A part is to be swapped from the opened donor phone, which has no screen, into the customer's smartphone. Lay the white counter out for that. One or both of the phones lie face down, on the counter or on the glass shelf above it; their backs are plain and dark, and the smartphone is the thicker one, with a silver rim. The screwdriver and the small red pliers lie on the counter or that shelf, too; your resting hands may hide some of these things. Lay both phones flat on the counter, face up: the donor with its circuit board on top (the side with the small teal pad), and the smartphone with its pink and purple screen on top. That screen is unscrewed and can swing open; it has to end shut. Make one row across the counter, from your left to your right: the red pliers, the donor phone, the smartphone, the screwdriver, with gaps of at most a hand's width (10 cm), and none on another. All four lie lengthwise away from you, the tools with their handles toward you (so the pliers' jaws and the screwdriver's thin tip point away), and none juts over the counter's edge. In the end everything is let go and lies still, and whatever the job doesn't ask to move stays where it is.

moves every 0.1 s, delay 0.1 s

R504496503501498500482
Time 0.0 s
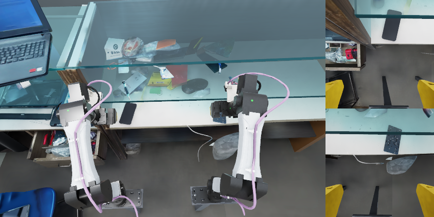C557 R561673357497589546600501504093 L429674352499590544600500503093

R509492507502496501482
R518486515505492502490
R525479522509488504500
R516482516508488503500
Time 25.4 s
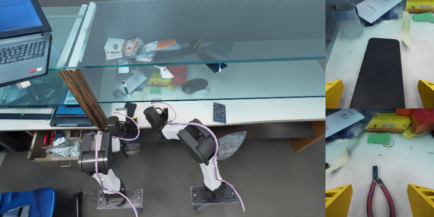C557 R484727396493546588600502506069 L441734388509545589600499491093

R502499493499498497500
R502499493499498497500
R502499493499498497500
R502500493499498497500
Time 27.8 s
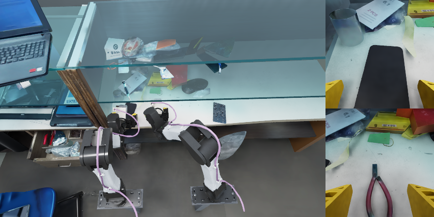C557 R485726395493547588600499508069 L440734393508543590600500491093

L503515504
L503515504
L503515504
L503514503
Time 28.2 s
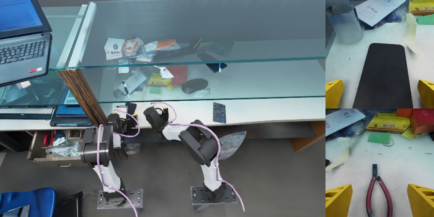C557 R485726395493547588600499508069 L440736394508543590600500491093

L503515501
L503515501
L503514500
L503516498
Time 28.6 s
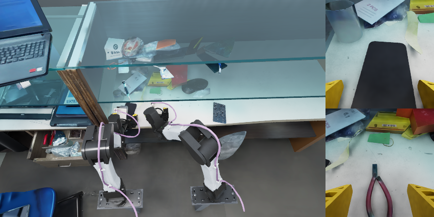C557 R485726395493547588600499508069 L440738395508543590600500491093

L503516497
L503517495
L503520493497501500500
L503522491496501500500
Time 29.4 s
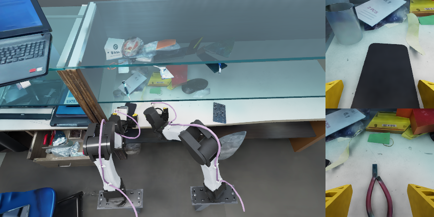C557 R485726395493547588600499508069 L440738396508538592600501491093

L502533483492501500500
L502536482491500500500
L500500500500500500500
L500500500500500500500
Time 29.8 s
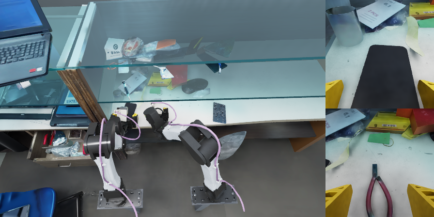C557 R485726395493547588600499508069 L440738396508534594600500491093

L501502499
L500502499
L500502499
L500503499
L501503499
L500503499
L500503499
L500503499
L500503499
L500503499
L500503499
L500503499
L500502499
L500502499
L501502499
L501502499
L500502499
L500502499
L500502500
L500502500
L500502499
L500502500
L500502500
L500502499
L500502499
hold
L500502499
L500502499
hold
L500502500499500500495
L500502500499500500495
L500502500499500500491
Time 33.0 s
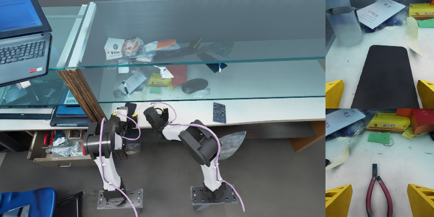C557 R485727395493547588600499508069 L440738396508534594600500491090

L500502500499500500491
L500502499499500500491
L500502499500500500491
L500501499500500500491
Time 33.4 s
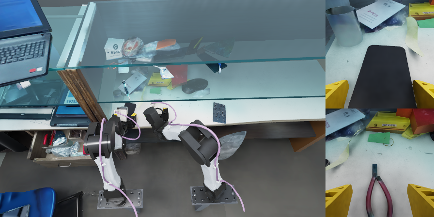C557 R485727395493547588600499508069 L440738396509535593600500491076

L500501499500500500491
L500501499500500500491
L500501499500500500491
L500501499500500500495
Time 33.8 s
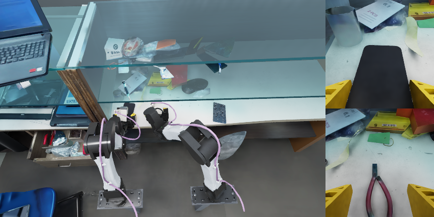C557 R485727395493547588600499508069 L440738396509535593600500491070

L500501499500500500495
L500497499501500500495
L500492498502500500506
L500482497504500500500
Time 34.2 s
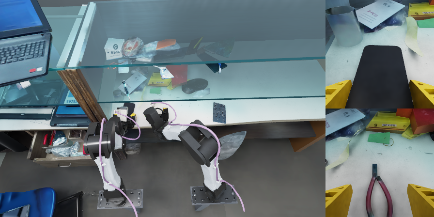C557 R485727395493547588600499508069 L440738396509535593600500491070

L500472495506500499500
L500468495507500499500
L499465499508500499500
L499471501508500499500
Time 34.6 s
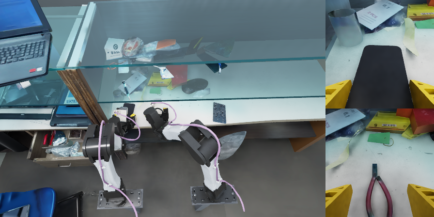C557 R485727395493547588600499508069 L440735394509534594600500491070

L500478501507500499500
L501482501506500499500
L501483502506500499500
L500482502506500499500
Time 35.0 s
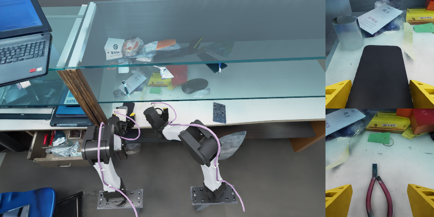C557 R485727395493547588600499508069 L440734394509534594600500491070

L500481502507500499500
L500482502507500499500
L500485503506500500500
L500488503505500500500
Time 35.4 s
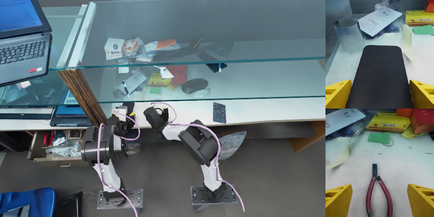C557 R485727395493547588600499508069 L440732394509532594600501491070

L501490503504500500500
L501493502503500499500
L500496501
hold
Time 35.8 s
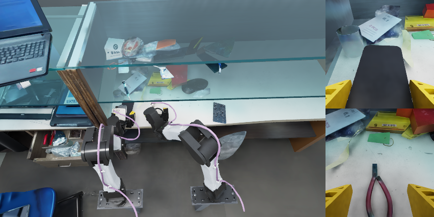C557 R485727395493547588600499508069 L440729395509529595600501491070

hold
hold
hold
hold
R500497494501498502524 L506496495501503502500
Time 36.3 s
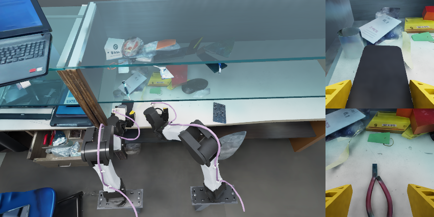C557 R485727395493547588600499508069 L440729395509528596600500491070

R500494488502497504524 L511490491502506503500
R501489475503494509513 L519481482505510505500
R502482465504491513500 L525475478507514508500
R500470465506490517500 L528477477507515509500
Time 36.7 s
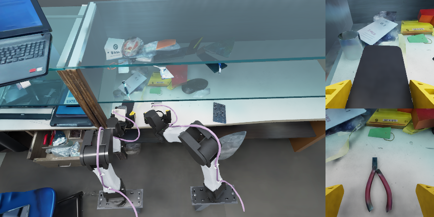C557 R486729390491548587599500511092 L442725391511526596599502488070

R498461468507489522500 L531478475507517510500
R499463467505488524500 L530481472507518512500
R500471470503488521500 L526487474506516511500
R501472471502487522500 L526490472506517512500
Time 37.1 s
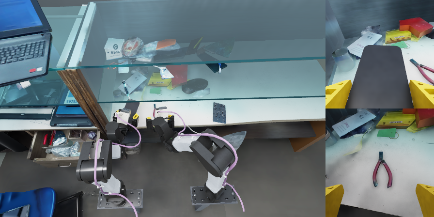C557 R488722378473543586596517522092 L450714383525516596595513473070

R501471472501486524500 L528493469506519513500
R501476477501488520500 L523497474504516511500
R503473479500488522500 L522497473506516513500
R503473477499486523500 L521501470506516515500
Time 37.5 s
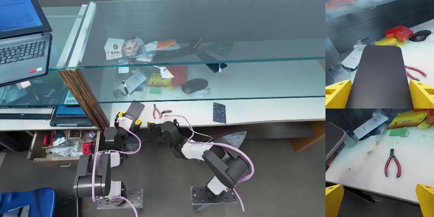C557 R488717372458538583590531531092 L455708376535510593590524463070

R506473471497483525500 L521503465507517518500
R505470470496482526500 L520501465509517519500
R503468469496480526500 L518504468510517520500
R501469468495479526500 L517509469509517520500
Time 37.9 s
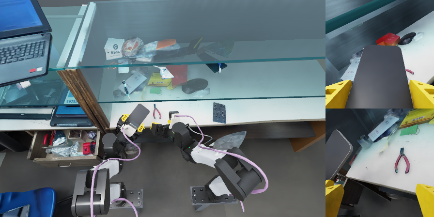C557 R491711366442531575577550539092 L461703366548503588579543456070

R500470466495477524500 L515512471509517520500
R500470464494476524500 L513512472509517520500
R500469463494474522500 L513512473510517519500
R501469461494473521500 L513513473510517519500
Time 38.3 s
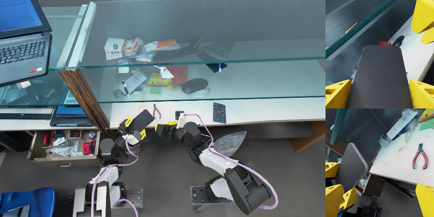C557 R493703359425521563557568546092 L466701357560499580562563454070

R502469459494472519500 L513514474510517518500
R503471457494471518500 L513513475511518518500
R504470457495470516500 L512513477511518517500
R505469457496468514500 L511513478511518516500
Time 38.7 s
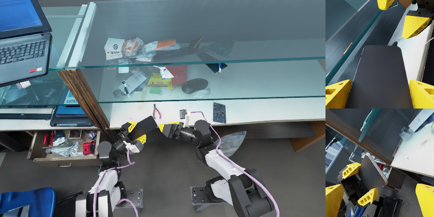C557 R496694352409508542530581550092 L470699349574498568539583460070

R506472459496468511500 L511511478512518515500
R507472460497467508500 L511508479513518514500
R508480469493470506500 L511505481514518513500
R509488478489473504500 L510502483514517512500
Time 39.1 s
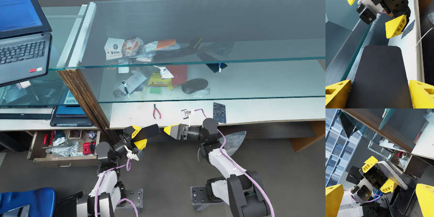C557 R498687344401500517509586550092 L473699343584499554520594472070

R508498485487479502500 L510499486515517511500
R507501488487483501500 L509495488516517510500
R505498490493488500500 L510494490516517509500
R504495492497492500500 L511496492516517508500
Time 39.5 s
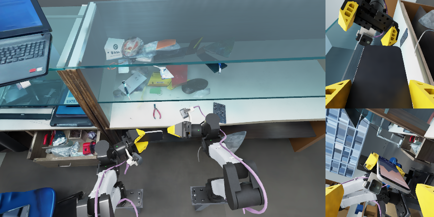C557 R500689343400500501500593537092 L476696338592499540505600491070

R504494493499495500500 L514497493515517507500
R504497494499497500500 L517497494515517506500
R504498495498498500500 L521496495515517505500
R504498496 L523496497515516504500
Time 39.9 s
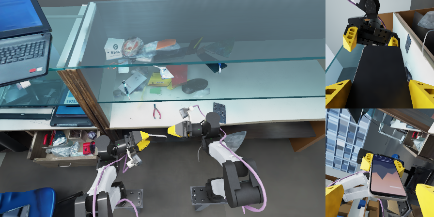C557 R500688342400500498499593538092 L481693336597500524497599514070

R503498496 L517498500509511503500
R501498497 L515499501507509502500
R501498497 L514500502505507501500
R500498498 L515501502503507501500
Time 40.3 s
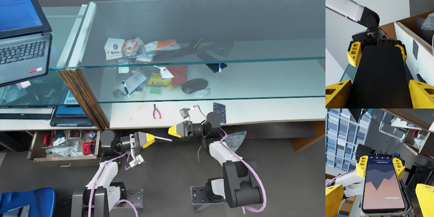C557 R501688341400500496498593537092 L486692334599500513497596528070

L514499503503506501500
L512497505504504501500
L508499507
L507501507500502501500
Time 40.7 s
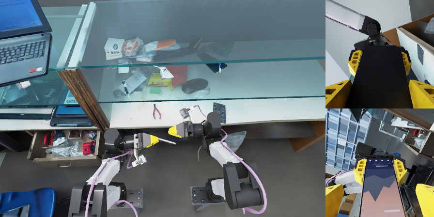C557 R501687341400500496498593537092 L490691333600500506498594535070

L508502507499502501500
L510501506500502501500
L509501506
L506501508
